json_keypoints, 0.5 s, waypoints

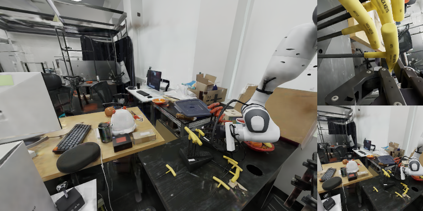R 627 -65 169, 91 31 -28, 36 -26 90, 17. Camera 329 530 569, 71 -61 -36, -65 -76 1
{"arm": {"points": [518.1, -102.0, 201.8, 620.6, -59.9, 152.2, 633.8, -69.3, 185.3]}}

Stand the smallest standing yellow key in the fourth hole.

{"arm": {"points": [523.1, -96.8, 195.3, 628.5, -56.7, 153.1, 635.8, -61.9, 171.2]}}
